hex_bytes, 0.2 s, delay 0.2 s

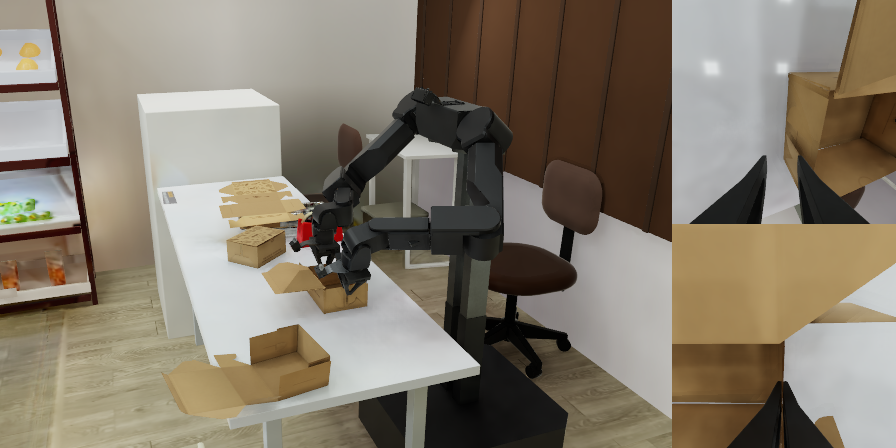R -35 768 1706, -1 100 -1, -35 0 94, 1. L 32 737 1513, -14 93 35, -37 -38 85, 23. Camera 827, 0 34 94, 100 0 0

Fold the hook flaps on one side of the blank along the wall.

800800800800800800FFF7FE8537EAA0180680657B
